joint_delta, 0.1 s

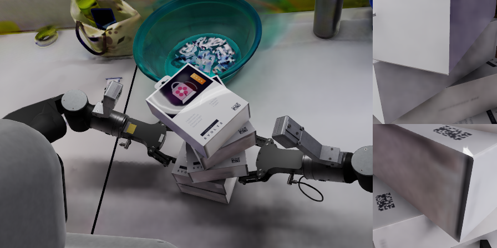R joints 32 63 -69 -87 51 -22 43, 379 -112 74, 22 93 -30, 97 -23 0, 70. L joints -60 36 98 -57 -63 -28 -67, 408 29 73, -20 -93 -30, -98 20 1, 70. Camera 1 -200 802, 52 25 -82, 13 -97 -21

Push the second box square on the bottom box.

R497496500497501492499500 L504492498498495498497500
